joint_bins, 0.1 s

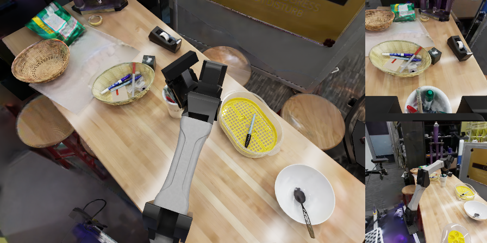R joints 13 124 134 -55 -43 -40, 493 209 168, 35 78 -52, 93 -36 8, 26. Camera 157 0 786, 37 22 -90, 51 -86 0

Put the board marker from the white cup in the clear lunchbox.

130 129 125 133 129 129 90
